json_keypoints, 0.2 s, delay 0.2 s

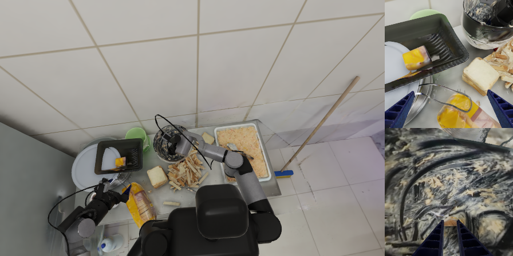R 476 160 61, 30 36 -89, 77 -64 0, 20. L 241 418 239, 74 -31 -59, -37 -93 3, 103. Camera 56 55 1244, 42 -2 -91, -8 -100 -1
{"right": {"points": [440.0, 117.4, 167.1, 460.6, 172.8, 60.8, 491.1, 147.6, 60.9]}, "left": {"points": [152.3, 455.4, 310.6, 218.7, 360.5, 241.4, 264.0, 475.2, 237.6]}}

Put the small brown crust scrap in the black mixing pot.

{"right": {"points": [442.1, 119.9, 153.4, 471.1, 170.5, 48.1, 486.5, 157.8, 48.1]}}
